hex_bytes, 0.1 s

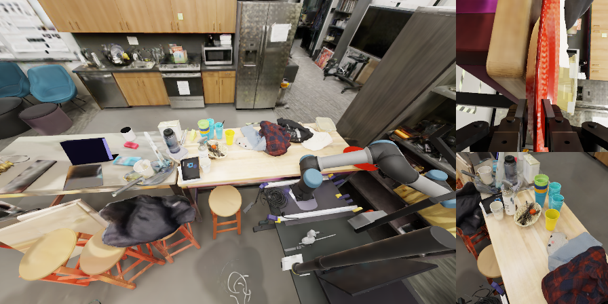R 1186 961 691, -59 19 79, -11 -98 15, 12. Camera 980, 0 75 66, 100 0 0

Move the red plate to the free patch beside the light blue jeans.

8008267F8800800800FFF
